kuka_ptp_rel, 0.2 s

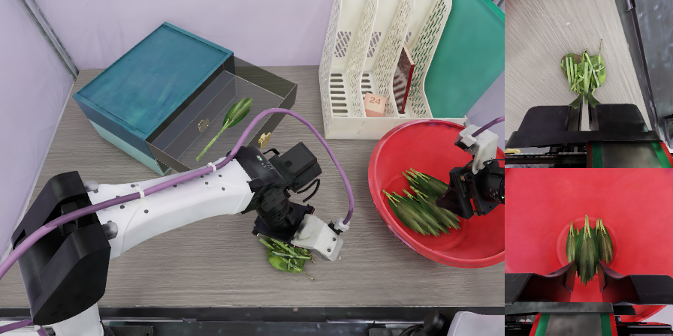R joints -33 84 54 -43 -38 -62, 280 -393 99, 52 39 -76, 57 -82 -3, 43. L joints -56 112 84 -50 20 62, 201 -42 76, -17 -37 -91, -87 49 -3, 6. Camera -7 4 707, 50 2 -86, 1 -100 -2

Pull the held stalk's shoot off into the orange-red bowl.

R: PTP_REL {A1 -0.09, A2 0.56, A3 -1.57, A4 2.29, A5 -0.03, A6 -0.13}
R: GRIP(36.4)
L: PTP_REL {A1 0.04, A2 0.29, A3 -0.73, A4 1.14, A5 0.13, A6 0.22}
L: GRIP(1.5)
